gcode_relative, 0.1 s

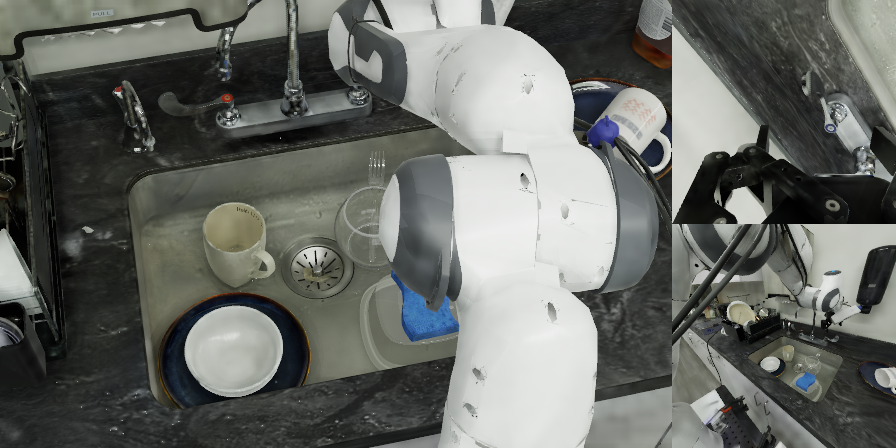R 774 -120 162, 45 0 -89, -72 59 -37, 88. Camera -208 169 1165, 57 -11 -82, -19 -98 0

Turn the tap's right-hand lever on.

G91 G1 X1.1 Y-2.8 Z-0.7 A-0.6 B0.3 C0.8 S87.6
